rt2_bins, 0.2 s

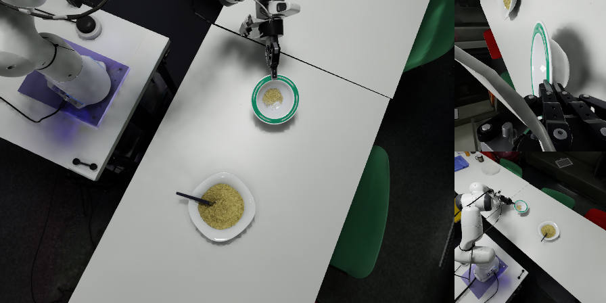R 585 267 109, 47 -78 -42, -19 38 -91, 4. Camera 592 -126 829, -6 13 -99, 91 41 0

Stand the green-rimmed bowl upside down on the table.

0 128 127 128 128 128 128 255
